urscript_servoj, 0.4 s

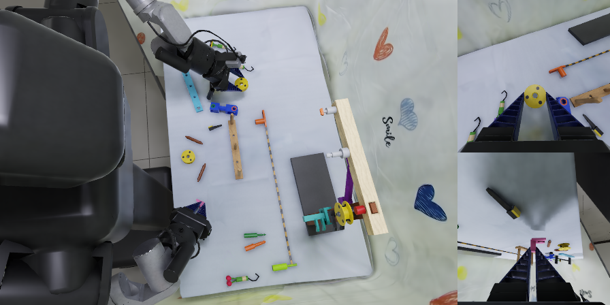R joints 30 -22 20 -135 -35 60 44, 177 -71 52, 31 49 -81, -84 53 0, 10. L joints -4 84 -47 -122 -18 29 4, 352 315 89, 72 -18 -67, -31 -95 -8, 46. Camera 254 -169 970, 3 27 -96, 99 -12 0
servoj([0.5304, -0.3873, 0.3458, -2.3528, -0.6054, 1.0414, 0.7714]) # right
rq_move(229) # right
servoj([-0.0649, 1.4678, -0.8277, -2.1337, -0.3221, 0.5119, 0.0701]) # left
rq_move(142) # left

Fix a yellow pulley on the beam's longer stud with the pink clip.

servoj([0.5293, -0.3873, 0.3457, -2.3538, -0.6063, 1.0422, 0.7723]) # right
rq_move(255) # right
servoj([0.0506, 1.3598, -0.7352, -2.2603, -0.5525, 0.6529, 0.1475]) # left
rq_move(177) # left
